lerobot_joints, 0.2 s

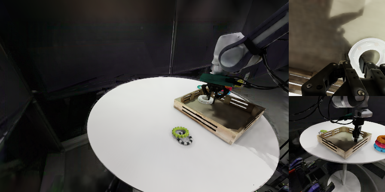R joints -2 23 -3 -119 -3 142 71, 585 -50 17, 0 0 -100, 95 31 0, 23. Camera 283 553 379, 77 -41 -49, -49 -87 -4
{"j1.pos": -1.9, "j2.pos": 22.8, "j3.pos": -3.1, "j4.pos": -119.4, "j5.pos": -2.9, "j6.pos": 141.8, "j7.pos": 70.6, "grip.pos": 26}

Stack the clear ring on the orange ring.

{"j1.pos": -1.8, "j2.pos": 22.5, "j3.pos": -3.1, "j4.pos": -119.5, "j5.pos": -3.0, "j6.pos": 141.6, "j7.pos": 70.6, "grip.pos": 0}
